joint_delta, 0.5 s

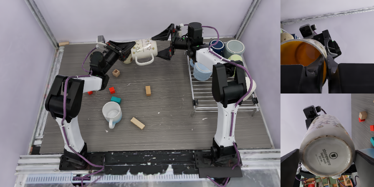R joints 10 122 91 12 -60 80, 483 -48 238, 31 94 -16, -15 -11 -98, 89. L joints -17 111 59 64 23 -91, 473 60 270, 75 -63 19, -18 8 98, 7. Camera -178 0 942, 50 3 -87, -1 -100 -5

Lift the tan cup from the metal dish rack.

R439478603179602253500 L624445572216615688493
